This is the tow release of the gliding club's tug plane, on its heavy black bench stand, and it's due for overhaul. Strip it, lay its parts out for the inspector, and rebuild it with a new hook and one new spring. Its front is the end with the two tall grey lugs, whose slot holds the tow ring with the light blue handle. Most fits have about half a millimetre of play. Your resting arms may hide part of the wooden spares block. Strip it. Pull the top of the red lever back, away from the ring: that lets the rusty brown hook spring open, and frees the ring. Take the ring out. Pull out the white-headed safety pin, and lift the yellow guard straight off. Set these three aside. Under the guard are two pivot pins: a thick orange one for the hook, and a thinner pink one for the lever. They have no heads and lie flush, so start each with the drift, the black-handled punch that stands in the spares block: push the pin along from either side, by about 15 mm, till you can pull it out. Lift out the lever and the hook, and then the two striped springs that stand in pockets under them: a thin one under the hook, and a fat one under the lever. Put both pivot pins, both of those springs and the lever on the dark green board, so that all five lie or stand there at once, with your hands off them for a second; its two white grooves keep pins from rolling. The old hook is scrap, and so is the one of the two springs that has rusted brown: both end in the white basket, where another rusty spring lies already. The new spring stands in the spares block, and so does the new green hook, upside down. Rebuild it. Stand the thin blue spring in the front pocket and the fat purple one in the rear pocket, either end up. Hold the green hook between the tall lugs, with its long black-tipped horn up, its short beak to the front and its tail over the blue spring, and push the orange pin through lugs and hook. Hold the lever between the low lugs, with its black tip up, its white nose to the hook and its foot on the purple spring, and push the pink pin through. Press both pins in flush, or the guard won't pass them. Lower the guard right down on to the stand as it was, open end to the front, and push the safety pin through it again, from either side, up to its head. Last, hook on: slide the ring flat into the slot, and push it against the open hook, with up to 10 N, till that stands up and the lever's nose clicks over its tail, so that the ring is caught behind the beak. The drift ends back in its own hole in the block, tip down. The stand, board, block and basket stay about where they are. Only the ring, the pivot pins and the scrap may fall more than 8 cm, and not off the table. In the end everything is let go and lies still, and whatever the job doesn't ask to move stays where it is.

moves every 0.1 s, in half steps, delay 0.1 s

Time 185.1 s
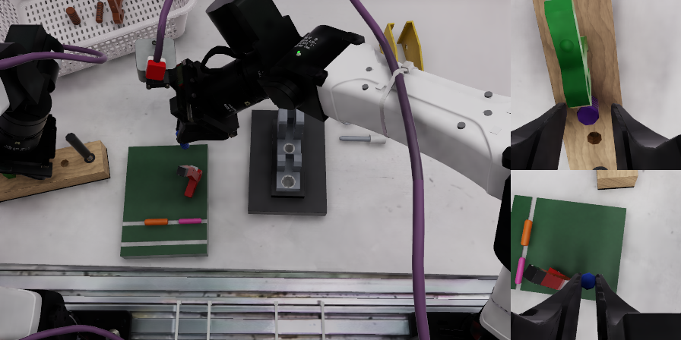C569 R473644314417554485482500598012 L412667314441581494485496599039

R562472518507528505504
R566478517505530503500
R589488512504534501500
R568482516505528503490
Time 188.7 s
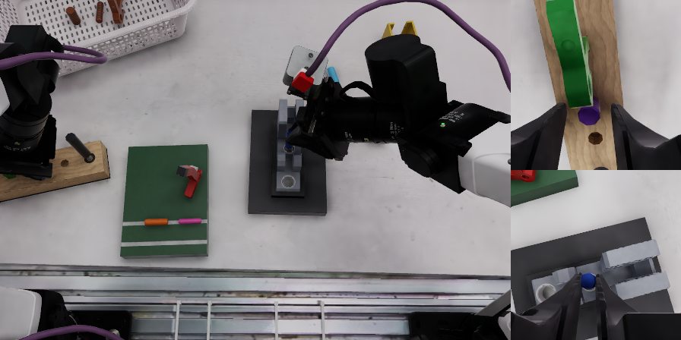C569 R509652318418553523524497597012 L412667314441581494485497599039

R500506498 L500500500500500500471
R500506498 L500498500500500500480
R500506498500498500490 L500500500500500500494
R500504498 L500500500500500500494
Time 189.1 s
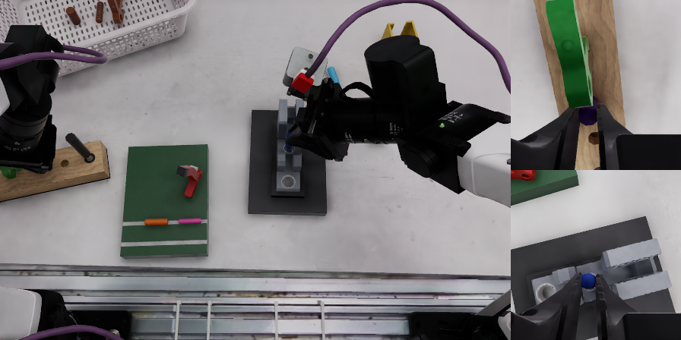C569 R509652318418553522524497597012 L412667314441581494485497599016

R500504498502498500504 L500500500500500500494
L500484500
L500470500500500500504
R498502500502498500490 L500454500
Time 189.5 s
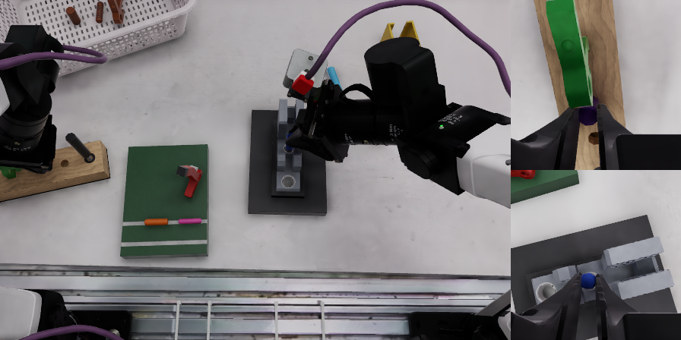C569 R509653318418553522524497597012 L412667314441581494485497599016

L500440500500500500490
R498502500500498500504 L507422504500506500490
L515412507502510498504
R500502498 L526404515502520498500
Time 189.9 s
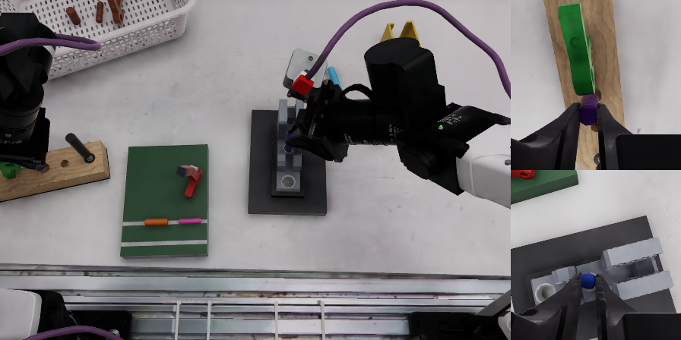C569 R509653318418553522524497597012 L412660314441580493485498599016

R500502498500498500490 L538402516502528498500
L538416514500528500500
R498502498500498500504 L546422515498534500500
R500502498 L552426516498540500490
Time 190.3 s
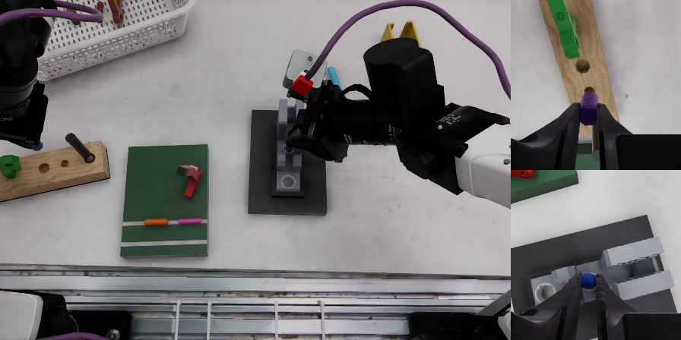C569 R509653318418553522524497597011 L417648317441581501497496600016

L544438517500534500490
R500502500500498500490 L551454520500540500504
L555466521500544500500
R498502498500498500504 L568472526500552500500
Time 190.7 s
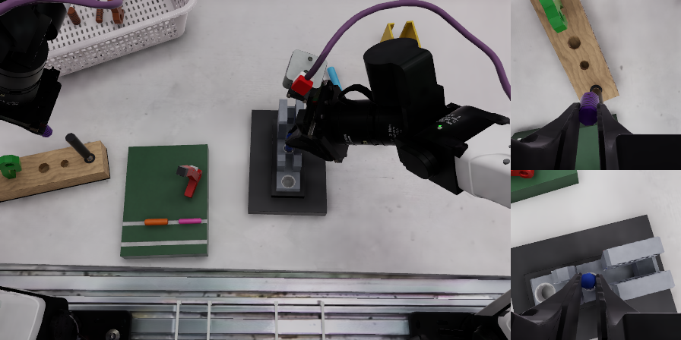C569 R509654318418553522524497597012 L424640319442581511515497599016

R498502498 L573476531502554500490
L575484531504556499490
R500500500502498502490 L577490534507556497504
R500500500 L579496534507556495500
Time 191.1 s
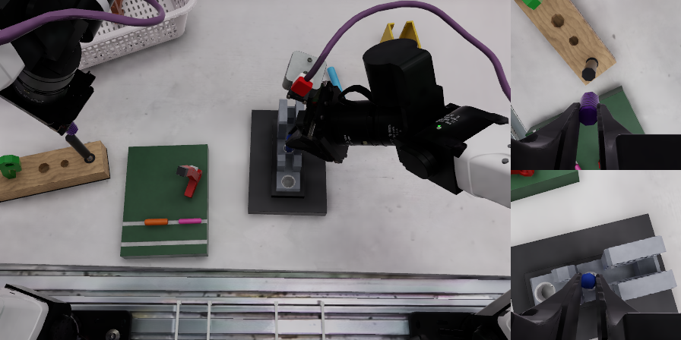C569 R509654318418553522524497597012 L435638319446581523541501591016

R498502500500500500504 L582500531509556496500
L584506521507558493490
L585512515507558493490
R498504500500500500490 L584510509508558491504
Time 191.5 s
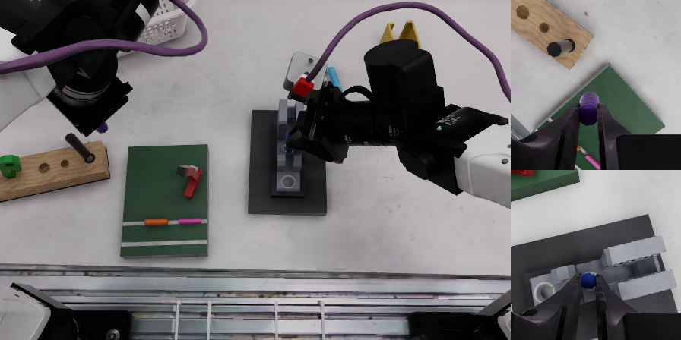C569 R509654318418553522523497597012 L445640320453581536564502577016

R498506500 L586508507508558491500
R498508500500500500504 L589508501508558489500
R500510500 L590508498508558489490
R500508500 L591510494508558489490
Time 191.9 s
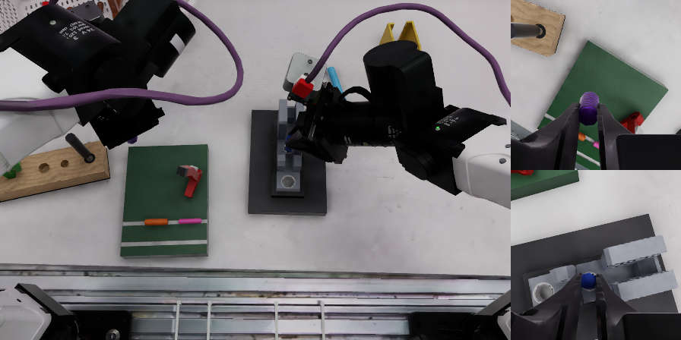C569 R509655318418553522523497597012 L456643318465581547583503556016

R498504500500500500490 L591508492508558489504
L590506489509556487500
R498500500500500500504 L581504492509550487500
L573500494509542487490
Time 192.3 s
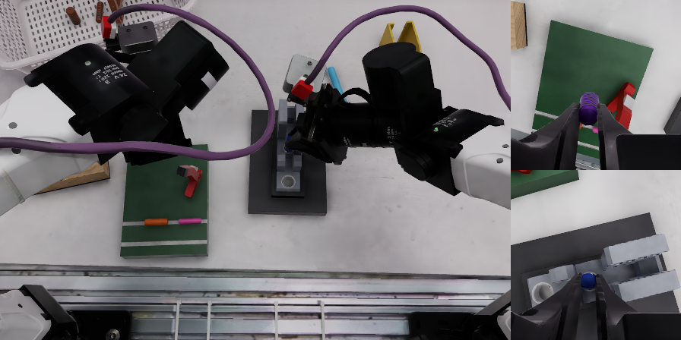C569 R509656318418553522523497597011 L466647313479582554595504532016

L556494503509530487490
R500500500500500500490 L552494504509526487504
L546494503507522487500
R500500500500500500504 L547494499507522487500
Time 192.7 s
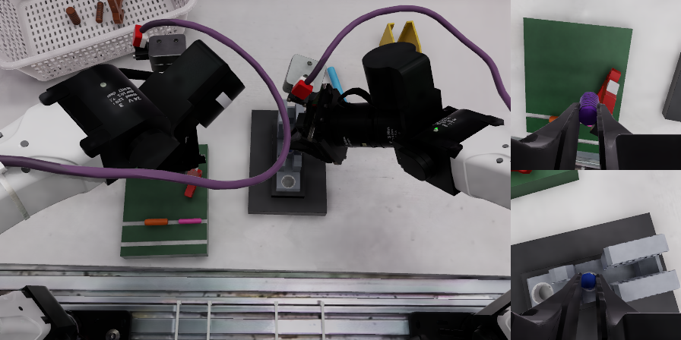C569 R509656318418553522523497597012 L471648311487582556598504518016

L547492499507520485490
L545492501507518485490
R500500500500500500490 L544492503507518487504
L544492503507518487500
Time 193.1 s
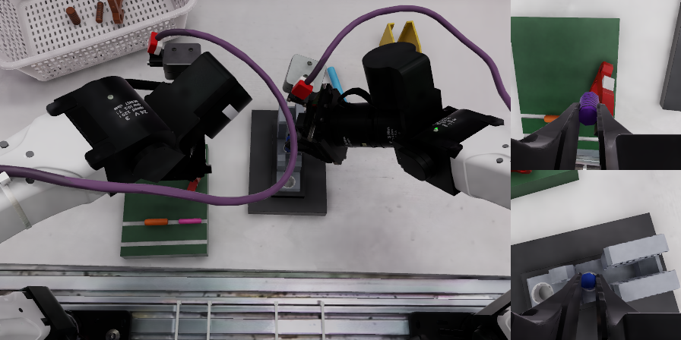C569 R509656318418553522523497597012 L474649309492582557599503510016

R500500500500500500504 L542492502507516487500
L536492505507512487490
L531490508507508487490
R500500500500500500490 L529488510507506487504
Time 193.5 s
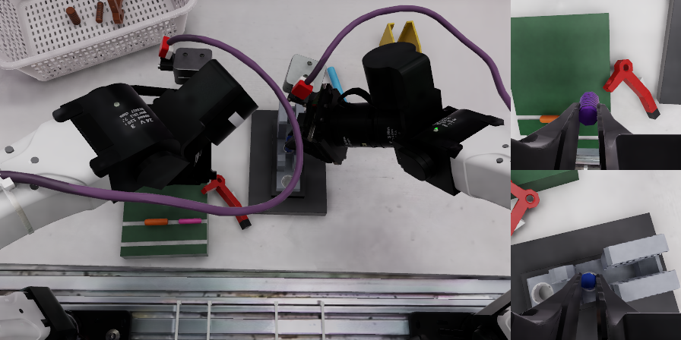C569 R509656318418553522523497597012 L476650308495582557600503505016

L529488510507506487500
R500500500500500500504 L529488510505506487500
L525488509504504489490
L517490505504502491490
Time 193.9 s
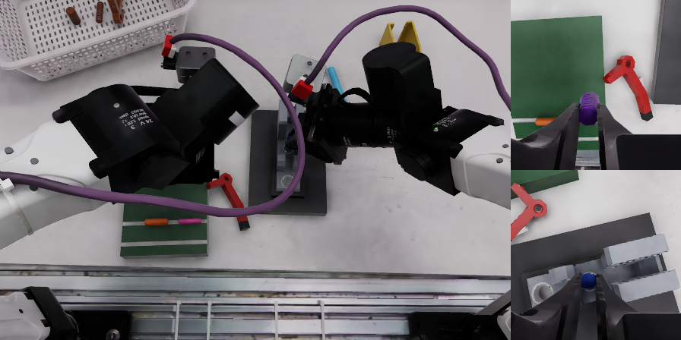C569 R509656318418553522523497597012 L478649308498581558600501503016

R500500500500500500490 L511492504503502495504
L505494503
R500500500500500500504
L500500500500500500490
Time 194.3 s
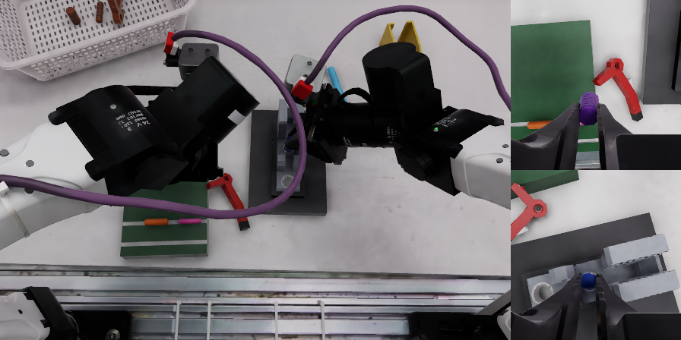C569 R509656318418553522523497597011 L480648309501581559600497502016

hold
R500500500500500500490 L498500500500498500504
R498510498
R497520495500502500504
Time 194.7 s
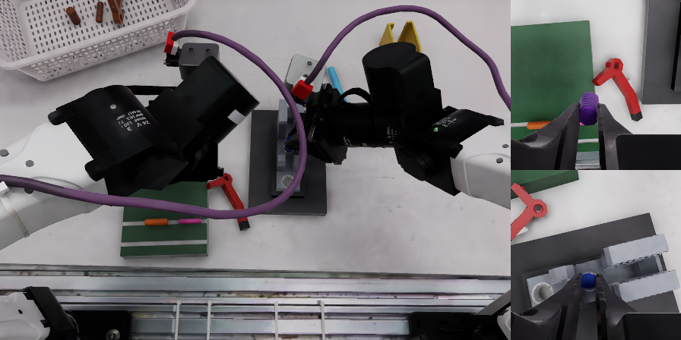C569 R509656318418553522523497597012 L480648309501580559600497502016

R499518496 L498500500500500500490
R500512500
R500504500500502500490 L498500500500500500504
hold
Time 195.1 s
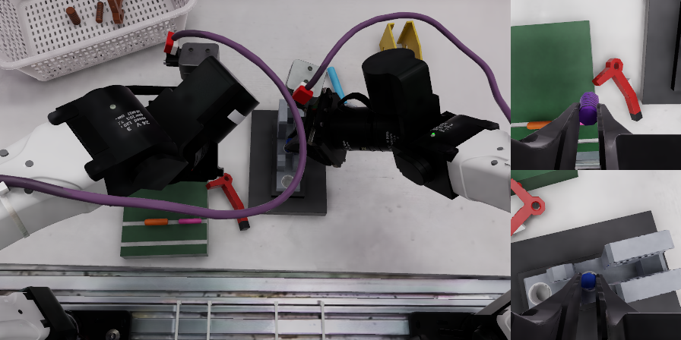C569 R509658318418552522523496597012 L480648309502580559600497502016

R500504500498502500514
R500502500498502500508 L498502500500500502490
R500502500498502500506
L498502500500500502504
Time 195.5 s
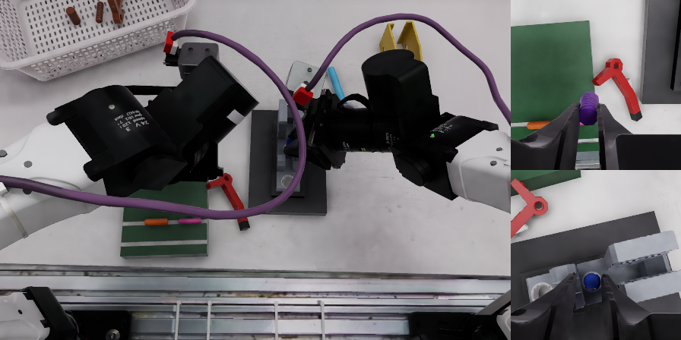C569 R509658317417552521523496597020 L480648309502580559600497502016

hold
hold
L498502500500500502490
hold
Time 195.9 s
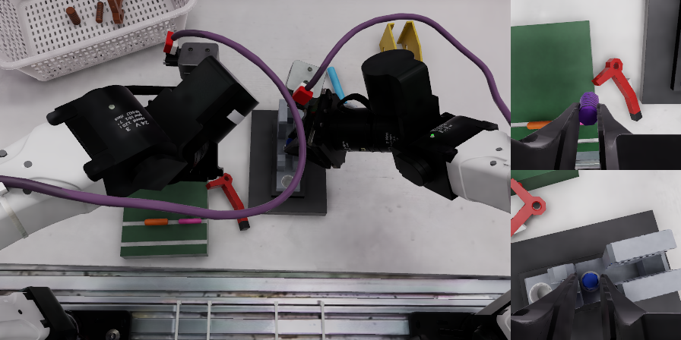C569 R509658318417552522524497597019 L480648309502580559600497502016

L498502500500500502504
hold
hold
R517494497 L498502500500500502490
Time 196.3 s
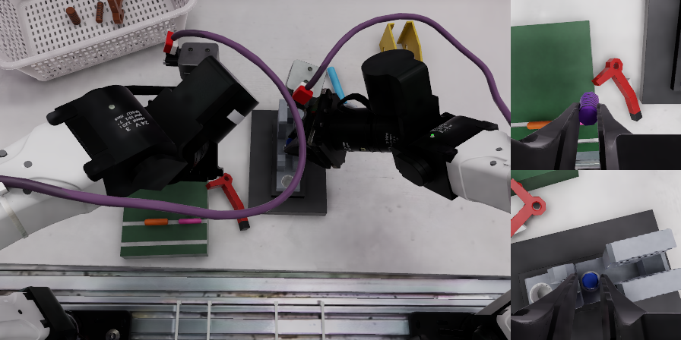C569 R509658318418552522524497597019 L480648309502580559600497502016

R534486494
R549470489498502500500 L498502500500500500504
R556452485
R548448483491502502500 L529506500
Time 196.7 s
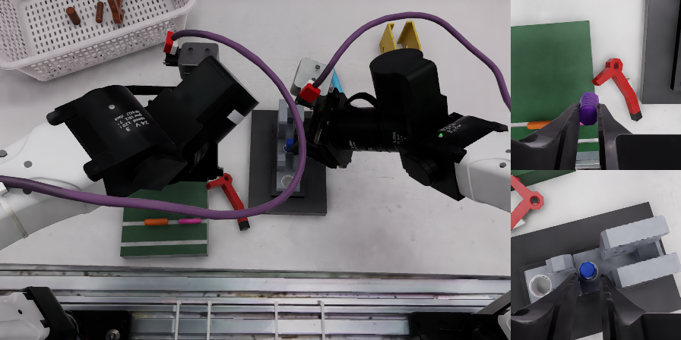C569 R513656318418552524526497596018 L480648309502580559600497502016

R534452482485500503500 L558510497500500500490
R524456482478500506500 L586512497
R513460486482498507500 L575504505500496498504
R508454489480500510500 L574496509503492496500
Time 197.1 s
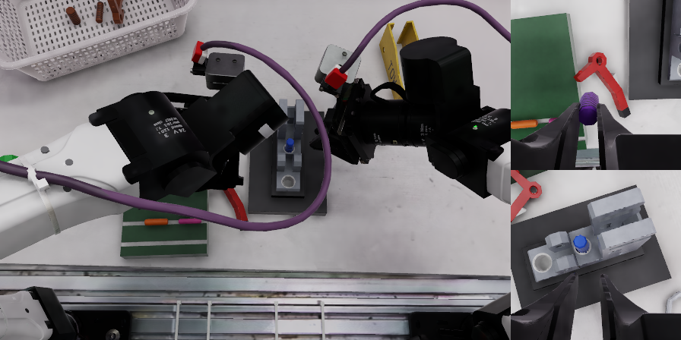C569 R519652318419554525531502595018 L488651307502582558600499497016

R506452491475504511500 L574494509505490495500
R505448495471506515500 L588496507505490495490
R503456495477506514500 L573502502503492496490
R504458493469508514500 L568508505502490498504
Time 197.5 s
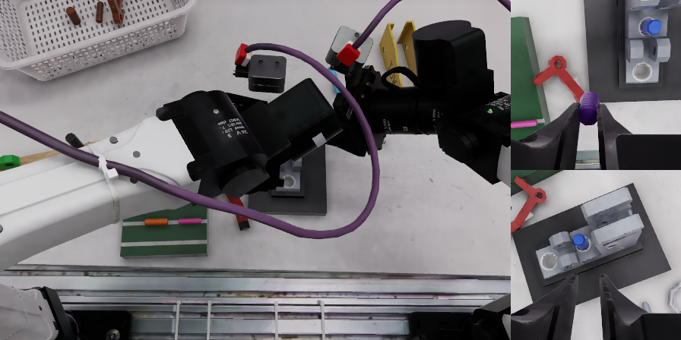C569 R520647319419553524535511593018 L500651307503581558600498498016

R506458491462510517500 L570510508502490498500
R505456495466508516500 L562506508505492497500
R507454497462510517500 L547518509503494496490
R505456493456512518500 L526526511502492498490
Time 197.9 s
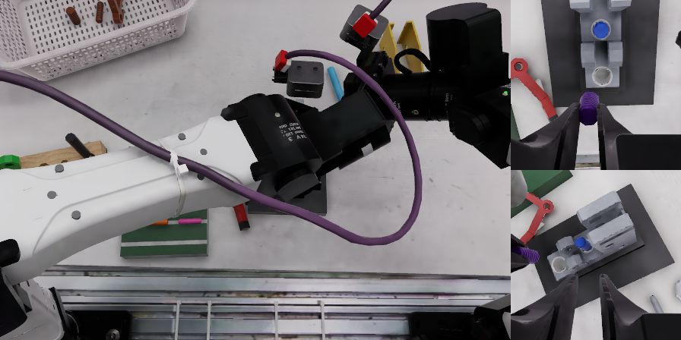C569 R521643320418552523541524588018 L510654306502582558600499499016

R507452495447516520500 L516532522505492497504
R509448498445518522500 L513542527505492495500
R509448496445518522500 L509532524505494495500
R509448494442518523500 L505522517505494495490
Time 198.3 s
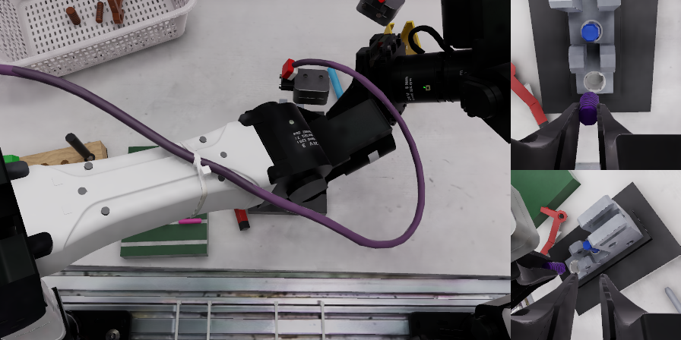C569 R523638322417551522547544576018 L511659307501582558600499499016

R510448492442518523500 L505512517505494497490
R510448492442518523500 L503508515503494496504
R510448492442518523500 L501508515502494498500
R508448491442518523500 L499508514502494498500
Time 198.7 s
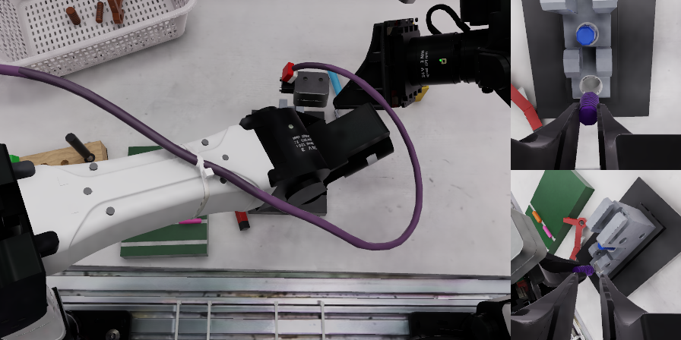C569 R525633325416550521551564557018 L512660307502581558600497499016

R508450491444520526500 L500508512502494500490
R509450494444520526500 L498506510
R509450494444520526500 L499504504502498500504
R511448498444520526500
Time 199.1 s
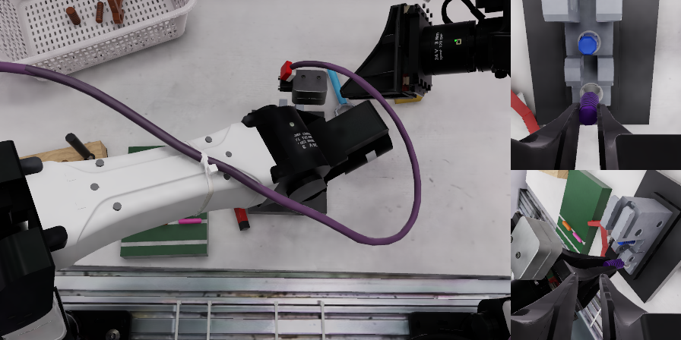C569 R527629326414547520551579533018 L512661309501581559600498502016

R509448498444518526500
R509450498444518526500 L498498500500500500490
R509452498444518526500 L498498498
R511452498444520526500 L498498498500500500504
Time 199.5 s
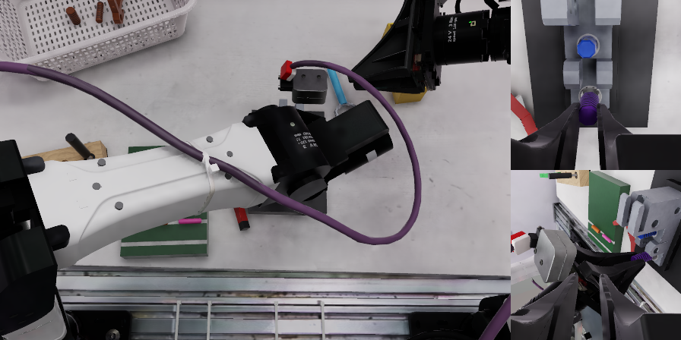C569 R529626329413545520547588507018 L512661309501580560600497502016

R511452498444520526500
R512450500446520526500
R510452500446520526500 L498498498500502500490
R512452500446520526500
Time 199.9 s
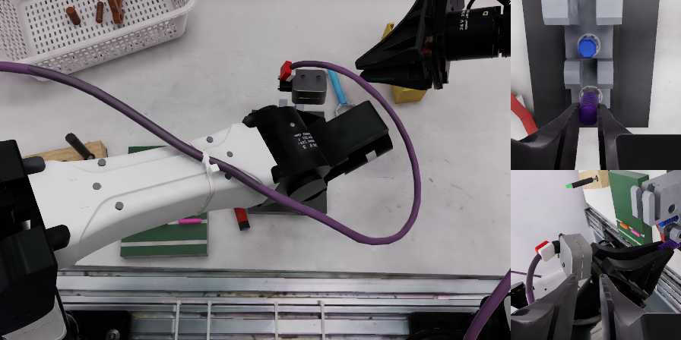C569 R531623331412543521539590480018 L512661309501580559600497502016

R507458497459514522500 L500496498500502500504
R507460497461512521500 L502494500
R507460497463512521500 L502494500
R509462498466512520500 L502494500500500498490
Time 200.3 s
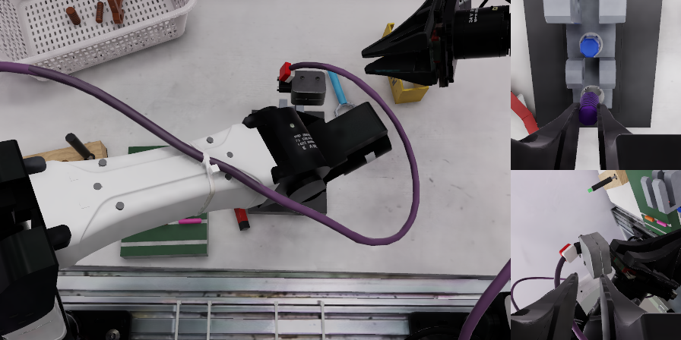C569 R532621333411541522530586459018 L512662309500581559600498502016

R510462500463512521500 L502494500
R510462500461514521500 L502494500500500498504
R509462498463512521500 L502494500
R505466495472506517500 L502494500
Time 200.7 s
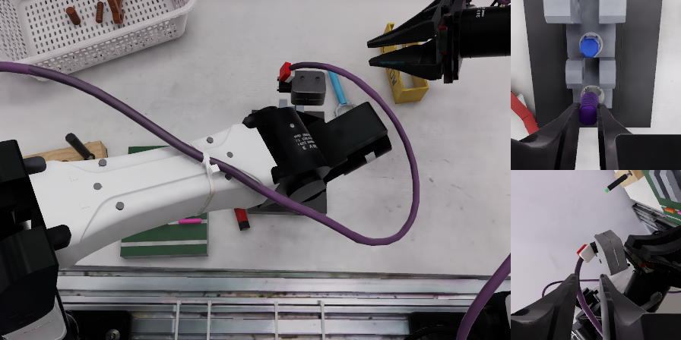C569 R534619335411540523521580444018 L512662309500581559600498502016

R504470493483502515500 L502494500500500498490
R502472490489498512500 L502494500
R502474490492498511500 L502494500500500498504
R502474490494496511500 L502494500
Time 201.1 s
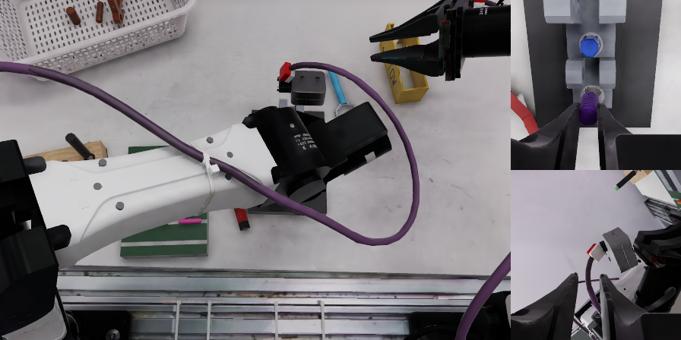C569 R534618335411539524517576438018 L512662309500581559600498502016

R502474490496496511500 L502494500
R502476490496496509500 L502496500500500500490
R501484494499496506500
R499490496 L502498500500500500504
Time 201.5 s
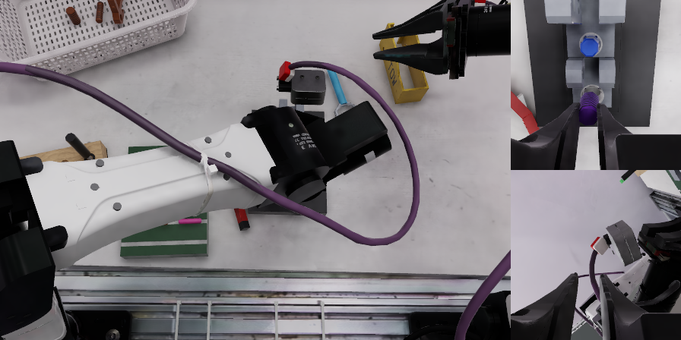C569 R535616335410537522515576436018 L512661309501580559600497502016

R498496498
R500502498
R500504500 L502498500500500500490
R500504500
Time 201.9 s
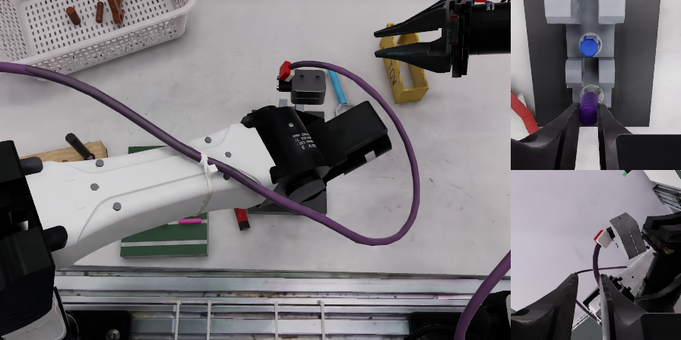C569 R534615334409535521514575436018 L512661309501580560600497502016

R502504502 L500500500500500500504
hold
hold
L498502498498500502490
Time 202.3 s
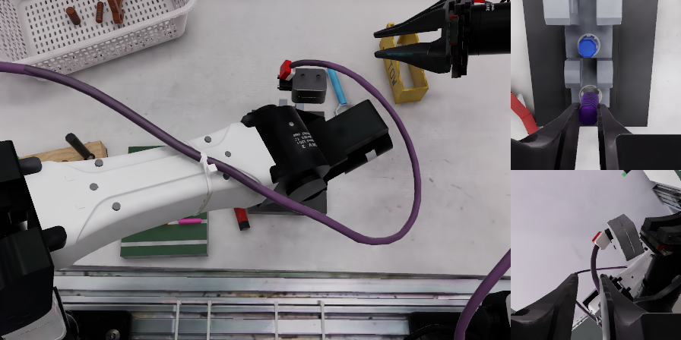C569 R534615334409536521515575436018 L512661309501580560600497502016

hold
L500502500500500500504
hold
L500504500
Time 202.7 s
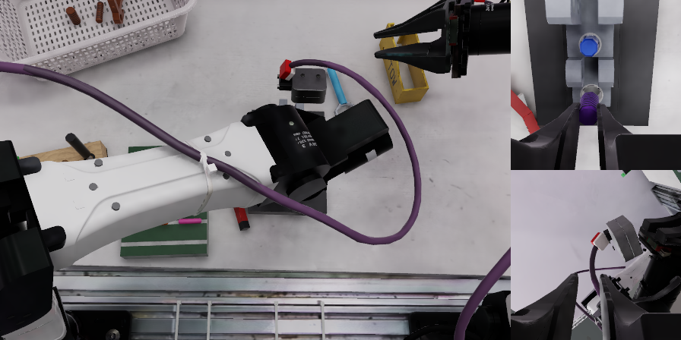C569 R535615334409536521515576436018 L512661309501580559600497502016

L504508499502502500490
L507512497506502501490
L507514497506502501504
L502514500
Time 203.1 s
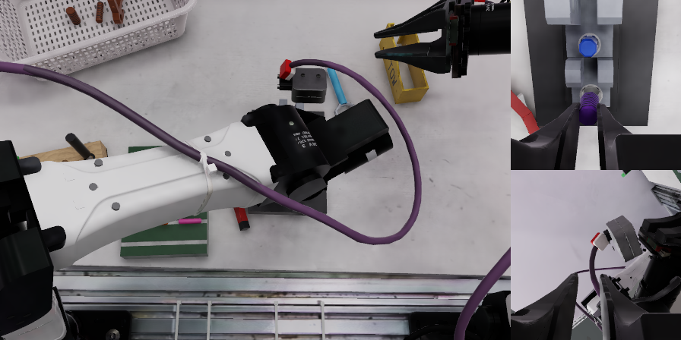C569 R535615334409536521515576436018 L512660309501580560600497502016

L500516498
L496518497504500503490
L496518497
L495518497501500504504
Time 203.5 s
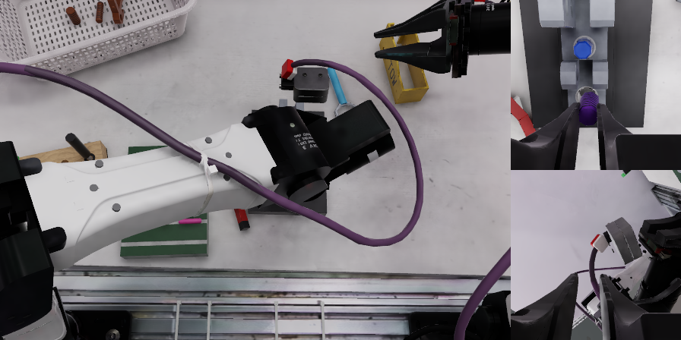C569 R535615334409536521515576436018 L513661310502579561600496502016

L498514498
L500510500
L500510500500500502490
L498510500
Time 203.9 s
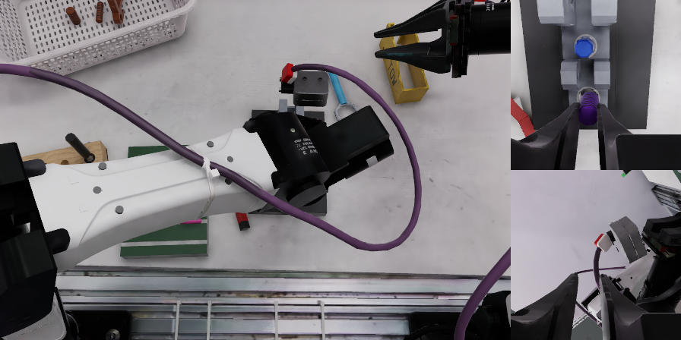C569 R535615334409536521515576436018 L513662309501579562600497502016

L498510500500500502504
L498510500
L498510500
L500508500500500502490
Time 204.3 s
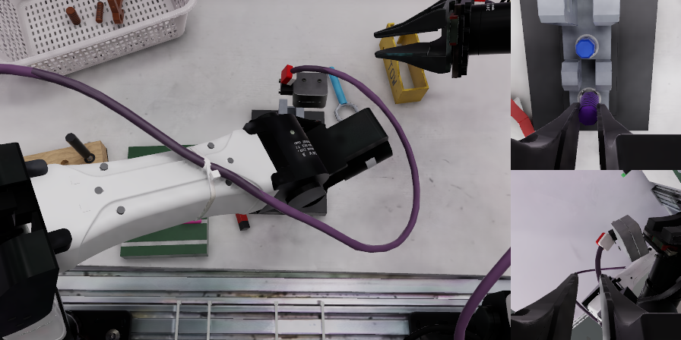C569 R535615334409536521515576436018 L512662309501579562600497502016

L500506500
L500504500500500500504
hold
L500502500
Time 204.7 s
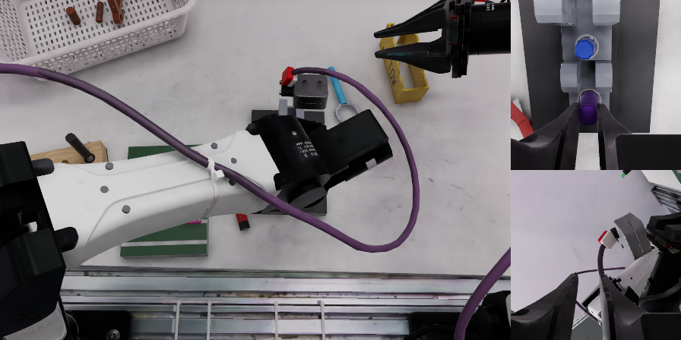C569 R535615334409536521515576436018 L512663309501579561600498502016

L500500500500500500490
hold
L500500500500500500504
hold
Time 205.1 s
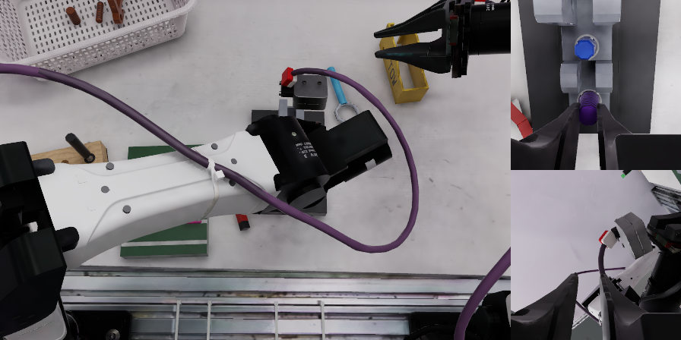C569 R535615334409536521515576436018 L512664309501579562600498502016

L500502500
L500502500500500500490
L500504500
L500508500500500500504
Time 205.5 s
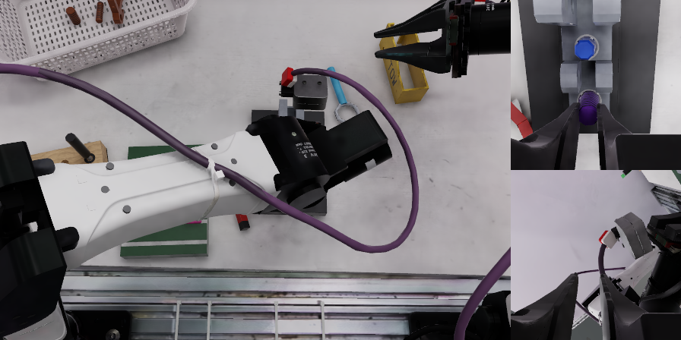C569 R535615334409536521515576436018 L512664309501579562600498502016

L500510500
L502510500
L502508500500500500490
L502506500
